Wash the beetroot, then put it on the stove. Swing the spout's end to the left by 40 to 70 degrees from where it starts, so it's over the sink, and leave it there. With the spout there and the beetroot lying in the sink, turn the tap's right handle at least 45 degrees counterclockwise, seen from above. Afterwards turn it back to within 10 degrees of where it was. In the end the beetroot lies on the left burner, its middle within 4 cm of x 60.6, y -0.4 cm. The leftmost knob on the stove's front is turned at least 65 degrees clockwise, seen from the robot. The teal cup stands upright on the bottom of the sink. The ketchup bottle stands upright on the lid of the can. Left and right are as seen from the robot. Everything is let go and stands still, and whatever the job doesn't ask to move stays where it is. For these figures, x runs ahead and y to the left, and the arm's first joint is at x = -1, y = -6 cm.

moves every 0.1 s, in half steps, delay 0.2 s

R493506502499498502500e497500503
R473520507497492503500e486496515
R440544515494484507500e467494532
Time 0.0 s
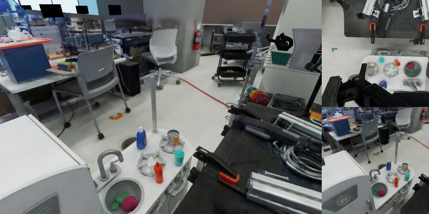C531 R551471362517598491442502419088e623402284

R401574523491474512500e442492553
R366606529487466517500e418494575
R338636532484460521500e393500592
R322666531484456523500e371510602
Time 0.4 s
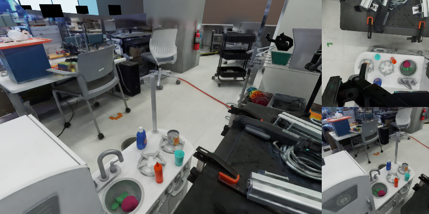C531 R541479363514598490451498413088e617402289

R314692529483454524500e353524610
R311714524485454525500e338542612
R363654517489468518500e376538583
R370668515493468517500e370554577
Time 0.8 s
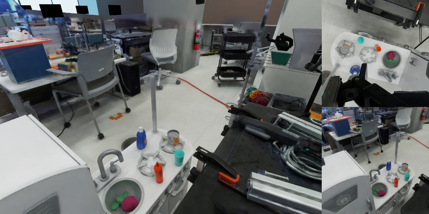C531 R516507366505599484472486405088e601404301

R371690511497464520500e361570571
R372730507500460523500e347594569
R409680507500472515500e380578553
R426702505505472512500e374596547
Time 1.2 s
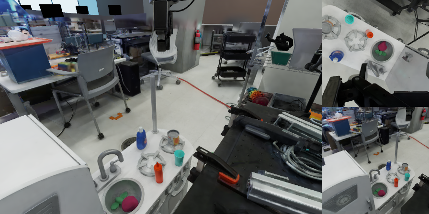C531 R498535365499598481491481402088e582412312

R438714506509470513500e374612539
R452738502513466512500e368630531
R475756500517464507500e368648523
R500752500520466503500e379656513
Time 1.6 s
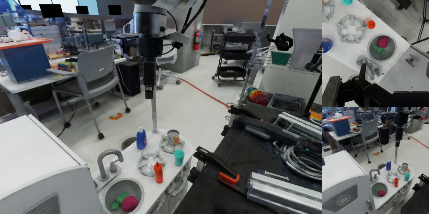C531 R490568363497599483507483402088e563427319

R517728507522468502500e396652503
R526694511523470500500e417638494
R527652515521474499500e437616489
R522610518518478501500e456590488
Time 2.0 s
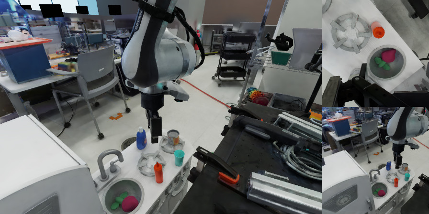C531 R495605359500600491522492403088e548446321

R509568521514484502500e472560488
R497530520510490503500e484532492
R487506519507494504500
R483494518505496505500
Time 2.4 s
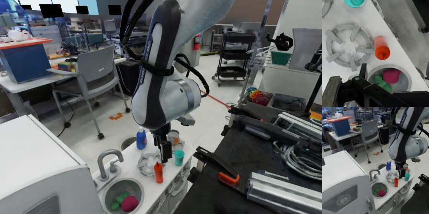C531 R500620359502600497530496405088e542458320

R485492517505498505500
R488494513505498503500
R491494512
R494496509
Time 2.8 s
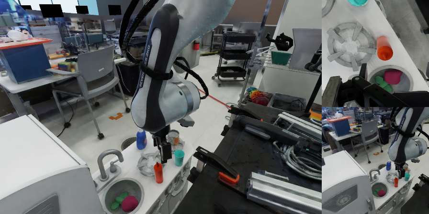C531 R499620360501600498532498405088e541459320

R495498505
hold
hold
hold
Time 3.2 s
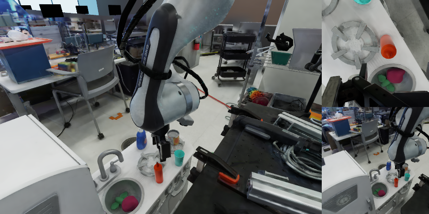C531 R498620361501600500532500405088e541459320

hold
hold
R500520500500500500473
R500540500500500500473
R498568499500500500475
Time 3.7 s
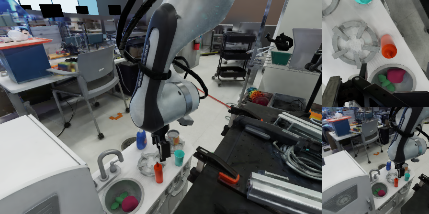C531 R498620361501600500532500405086e541461319

R494590500499502502485
R490596499498502501494
R488594499
R485580500
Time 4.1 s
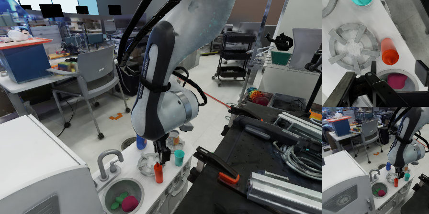C531 R499629361502600501533500406061e539467320

R485566502497504505500
R485548502497504505500
R485534502497504505500
R485520500497504505500
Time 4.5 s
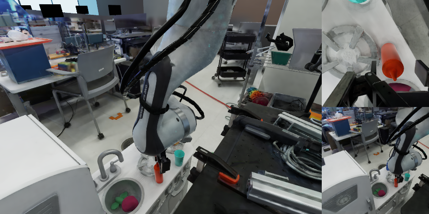C531 R499640361502600501534500406061e538477321

R488510499497504505500
R490504497497504503500
R490502497497504503500
R493502496495504503500
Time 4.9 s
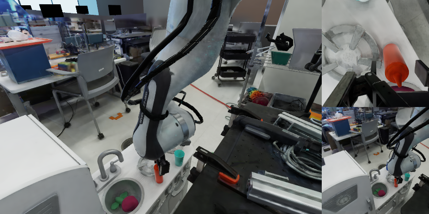C531 R499642362502600502534501406061e538480321

R493502496495504503500
R497502497495504503500
hold
hold
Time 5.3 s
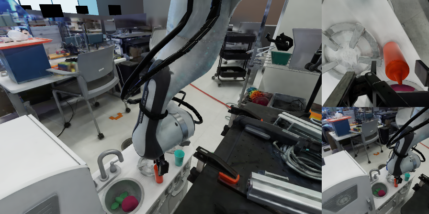C531 R498642362501600500533500405061e538480322

hold
hold
hold
hold
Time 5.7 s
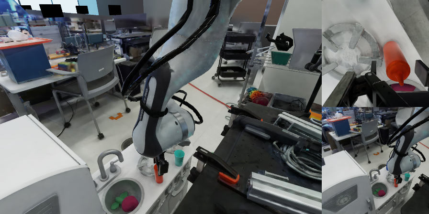C531 R498642362500600499531499405061e539480323

hold
hold
hold
R502500501502498499460
R502500501502500499460
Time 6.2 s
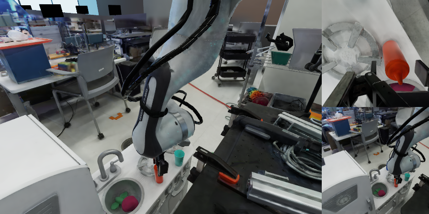C531 R497642361500600499532499405061e539480323

R502500501502500499460
R502500501502500499460
R502500501502500499461
R502500501501500498467
